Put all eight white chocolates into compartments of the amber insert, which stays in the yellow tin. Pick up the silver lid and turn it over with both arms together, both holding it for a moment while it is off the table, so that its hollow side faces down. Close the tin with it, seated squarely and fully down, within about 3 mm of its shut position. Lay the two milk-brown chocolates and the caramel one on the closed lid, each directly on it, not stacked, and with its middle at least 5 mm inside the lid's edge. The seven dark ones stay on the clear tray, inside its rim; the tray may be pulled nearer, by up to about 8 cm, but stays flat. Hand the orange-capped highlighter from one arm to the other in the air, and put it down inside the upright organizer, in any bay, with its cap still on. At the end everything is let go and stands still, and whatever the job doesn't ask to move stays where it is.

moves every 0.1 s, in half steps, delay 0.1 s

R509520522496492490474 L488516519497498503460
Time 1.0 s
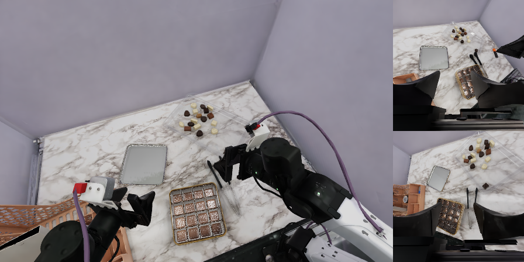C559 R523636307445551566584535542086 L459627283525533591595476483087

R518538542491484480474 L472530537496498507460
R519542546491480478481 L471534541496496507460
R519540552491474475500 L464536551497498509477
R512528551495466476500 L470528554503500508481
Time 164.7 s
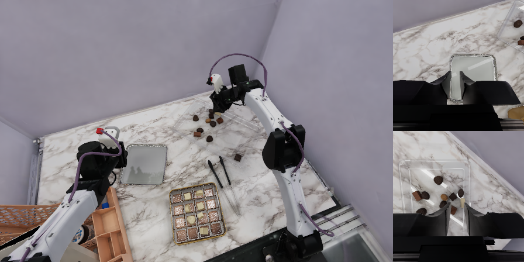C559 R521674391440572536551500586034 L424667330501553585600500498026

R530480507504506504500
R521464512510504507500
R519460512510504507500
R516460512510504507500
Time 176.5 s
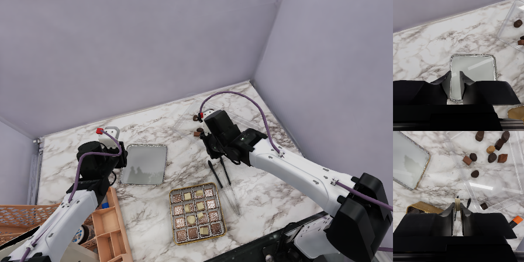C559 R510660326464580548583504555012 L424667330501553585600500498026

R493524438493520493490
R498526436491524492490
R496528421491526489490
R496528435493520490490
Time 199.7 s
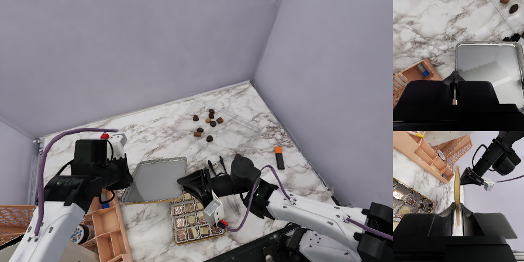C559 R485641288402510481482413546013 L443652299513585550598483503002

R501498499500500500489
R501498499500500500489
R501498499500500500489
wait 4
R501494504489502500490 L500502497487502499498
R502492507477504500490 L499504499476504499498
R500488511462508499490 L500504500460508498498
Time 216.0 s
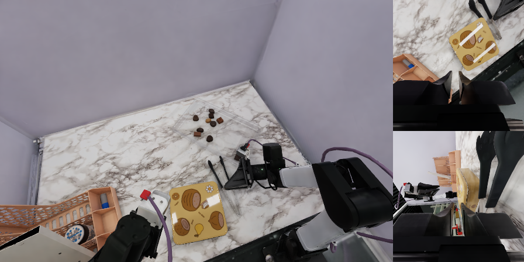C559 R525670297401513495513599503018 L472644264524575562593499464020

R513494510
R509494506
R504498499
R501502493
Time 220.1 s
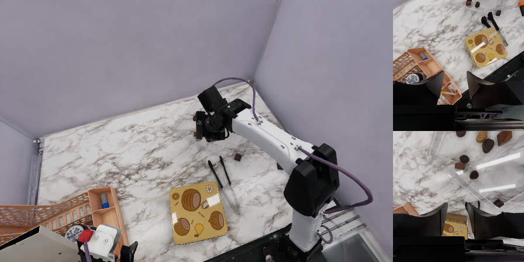C559 R506663342474589537597523511054 L452639255520557580597500475064

R495530559515518473500
R497526552512516476500
R487520560515514479500
R492518543512512481500
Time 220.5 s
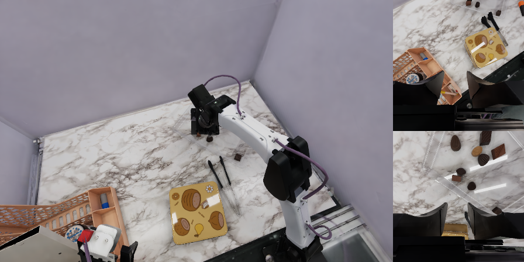C559 R503668352484590540599514508054 L452639255520557580597500475064

R499518530511512480500
R500512525511512483500
R495504531512512484500
R496508527512510484500
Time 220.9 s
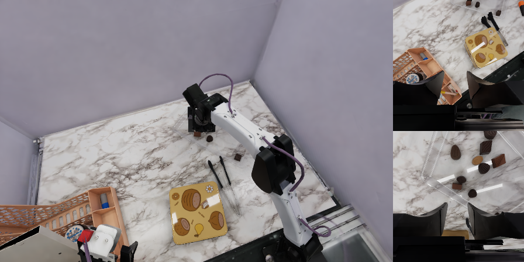C559 R501672356489590542599509507054 L452639255520557580597500475064

R500510523511510486500
R502508518510510484500
R500504520511510486500
R498502523513510487500
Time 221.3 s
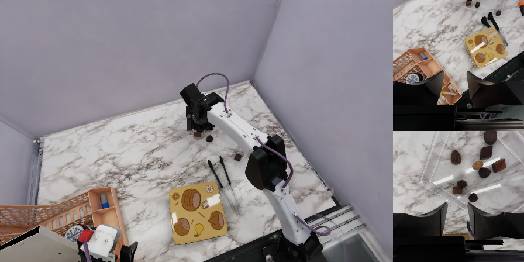C559 R500674359492590542600507506054 L452639255520557580597500475064

R502504516510510487500
R502502510510510487500
R504500507508508489500
R504498504510508490500
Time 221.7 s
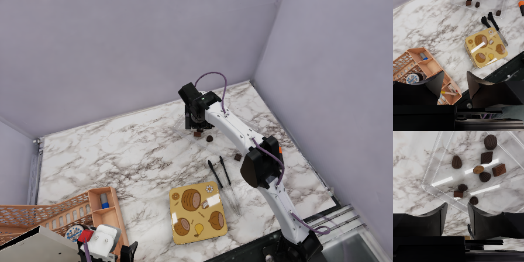C559 R499675362493590543600505505054 L452639254520557580597500475064

R504494504510508490500
R503494506511508491500
R503494506511508491500
R502494507510508493500
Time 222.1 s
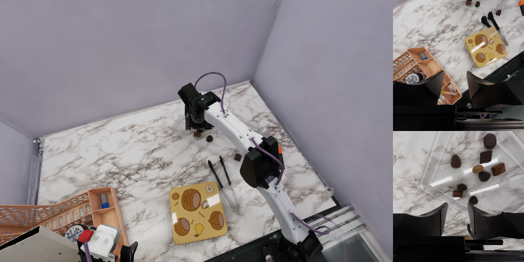C559 R500676361495590543600504505054 L452640254520557580597500475064

R504496507508506494500
R506496508507506496500
R507496510506504497500
R504498507
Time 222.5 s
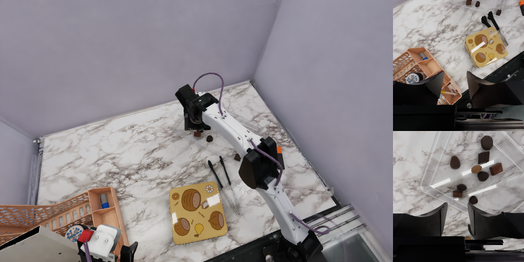C559 R500675361499589546600500502054 L452640254520557580597500475064

R501498504
hold
hold
hold
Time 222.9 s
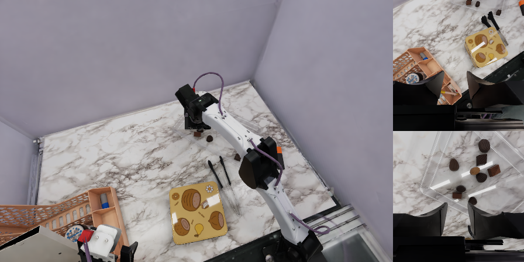C559 R500675362499588548600500502054 L452640254520557580597500475064

hold
hold
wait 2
R500514506499500501491
R500530511499500501491
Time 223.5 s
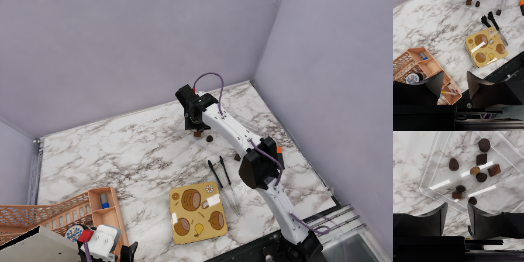C559 R500675362500588547600500502053 L452640254520557580597500475064

R499530510499500501493
R496540507
R499546507
R500546506
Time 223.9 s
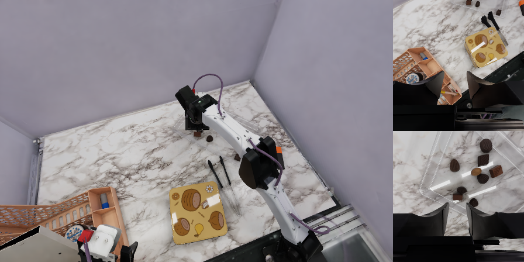C559 R499678363499588548600500502045 L452640254520557580597500475064

R500542506
R499534507
R497532506
R499534504
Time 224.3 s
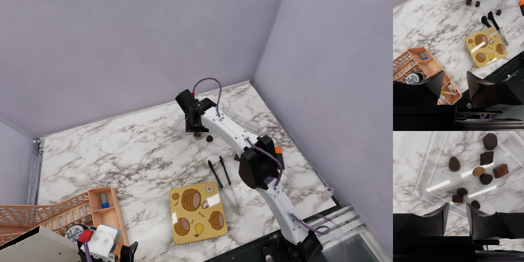C559 R499682363499588548600500502045 L452640254520557580597500475064

R500532506
R500528506
R500526503
R500526503
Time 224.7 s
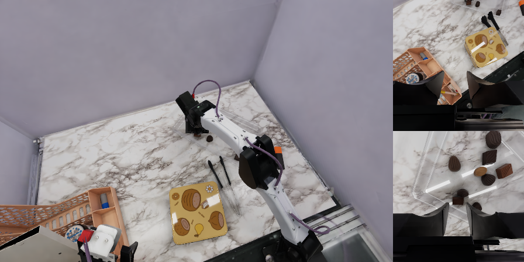C559 R499684363499588548600500502045 L452640254520557580597500475064

R501524501
R501518501
R501518501
R503518500
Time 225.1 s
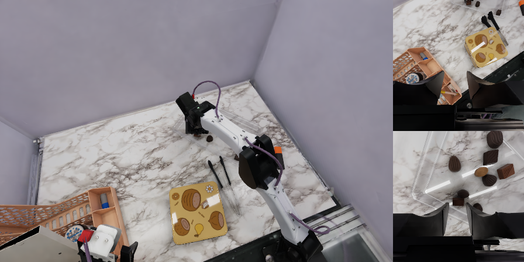C559 R499685363499588548600500502045 L452640254520557580597500475064

R503518500
R503516500
R503514500
R504514501
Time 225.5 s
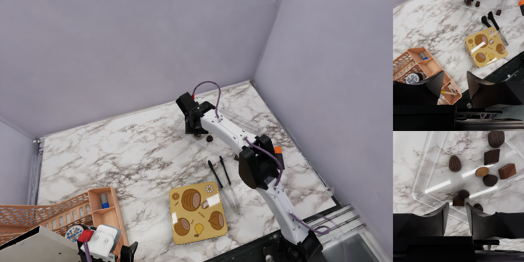C559 R499686363499588548600501502045 L452640254520557580597500475064

R503510500
hold
hold
R497496500
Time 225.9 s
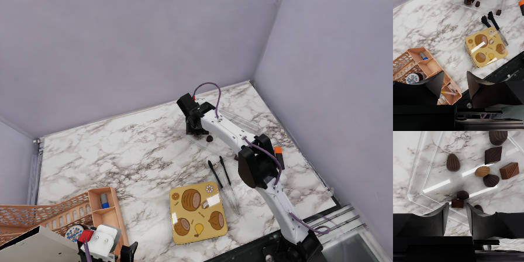C559 R499688363499588547600500501045 L452640254520557580597500475064

hold
hold
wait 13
R503500500500500500460
R503500500500500500460
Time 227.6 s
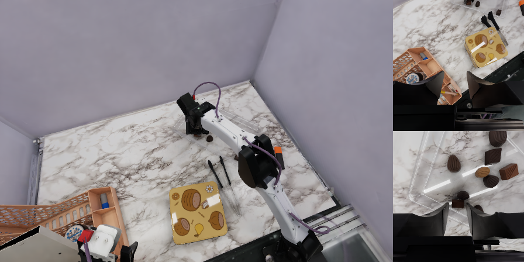C559 R499687364499588547600501502039 L452640254520557580597500475064

R501502499499500499468
R501502499500500500469
R501500499500500500469
R501502499500500500469
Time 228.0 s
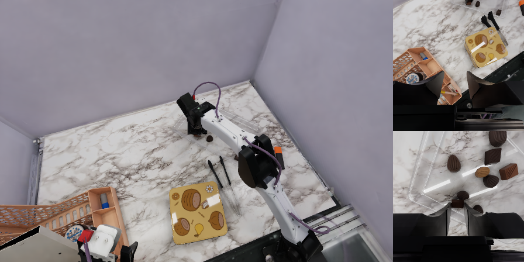C559 R499687364499588547600501502032 L452640254520557580597500475064

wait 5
R500478497
R498454493
R495426482500496500490
R494402472500494500490
R491388452501490501490
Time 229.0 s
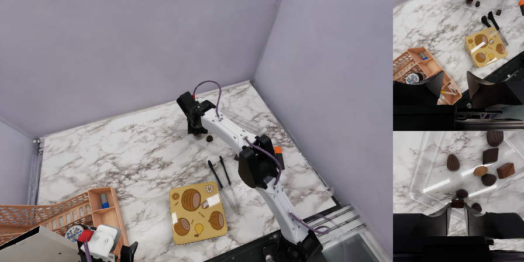C559 R500685363500589546600500502032 L452640254520557580597500475064

R486372431501484501490
R480368414504480504490
R479374407506478506490
R483402417504480507490
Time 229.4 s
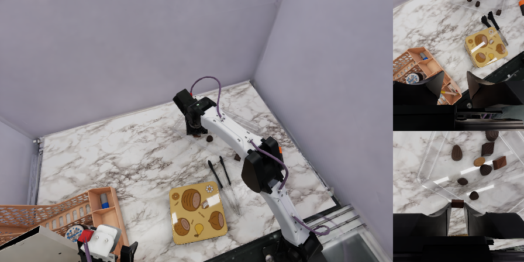C559 R499674354498589545600498508032 L452640254520557580597500475064

R482432418503480506490
R480454420503478506490
R479464413503476506490
R472458408506474508490
